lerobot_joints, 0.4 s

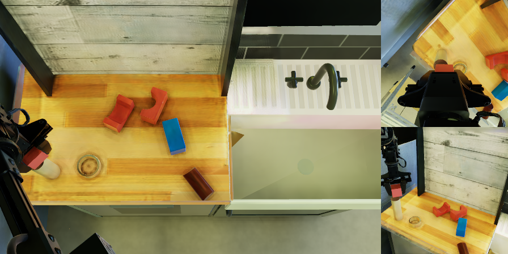R joints 40 25 0 1 64 -9, 288 240 215, -1 -1 -100, 75 -66 0, 29. Camera 150 3 817, 30 -1 -95, 2 -100 1
{"j1.pos": 40.4, "j2.pos": 25.5, "j3.pos": 0.1, "j4.pos": 1.1, "j5.pos": 64.3, "j6.pos": -9.5, "grip.pos": 56}

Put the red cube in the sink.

{"j1.pos": 40.4, "j2.pos": 24.6, "j3.pos": 0.3, "j4.pos": 1.0, "j5.pos": 64.2, "j6.pos": -9.3, "grip.pos": 35}
